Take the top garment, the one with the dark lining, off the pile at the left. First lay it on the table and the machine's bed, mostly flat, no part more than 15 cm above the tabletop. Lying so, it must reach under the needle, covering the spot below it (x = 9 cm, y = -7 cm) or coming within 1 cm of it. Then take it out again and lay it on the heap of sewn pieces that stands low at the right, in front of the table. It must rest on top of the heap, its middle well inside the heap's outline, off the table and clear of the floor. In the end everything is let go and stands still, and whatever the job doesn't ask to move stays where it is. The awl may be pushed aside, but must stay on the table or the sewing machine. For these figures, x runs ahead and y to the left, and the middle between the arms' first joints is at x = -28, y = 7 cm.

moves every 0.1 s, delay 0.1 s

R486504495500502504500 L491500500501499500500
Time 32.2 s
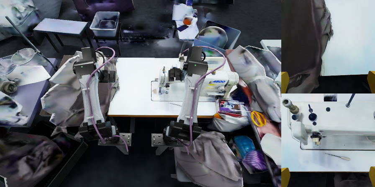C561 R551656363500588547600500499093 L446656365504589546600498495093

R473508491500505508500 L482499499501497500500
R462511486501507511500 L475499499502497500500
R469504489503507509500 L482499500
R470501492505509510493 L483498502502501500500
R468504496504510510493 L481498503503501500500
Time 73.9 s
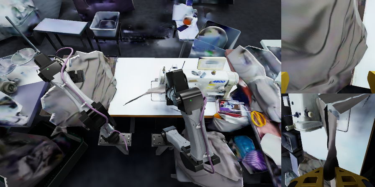C561 R537649336504581558497558419009 L403654364491584554598499517093

R525504482494499496492
R514504484494494498492
R509505486494493499492
R510504487495495500492
R506504489496495500492
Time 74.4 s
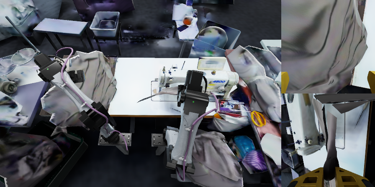C561 R550649333516582555492556418009 L403654364491584554598499517093

R501504491496494502492
R498504493496494502492
R498504493496495503492
R498504494496495503492
R498504494497496504492
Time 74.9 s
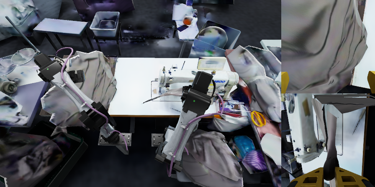C561 R555649331520582553493555417009 L403654364491584554598499517093

R497504495497496504492
R494504495497496504492
R491504496498496504492
R489504496498496505492
R489504496498496505492
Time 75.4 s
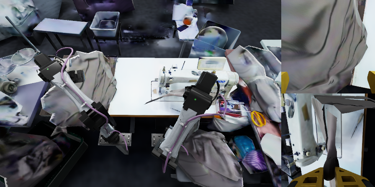C561 R557649331521583552493554416009 L403654364491584554598499517093

R489503496498496505492
R490503496498496505492
R491503496498497504492
R494503497498498503492
R496502498
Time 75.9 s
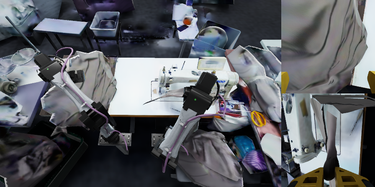C561 R555650330517584552494553416009 L403654364491584554598499517093

R498501499
hold
hold
hold
hold
R518490497501506495492
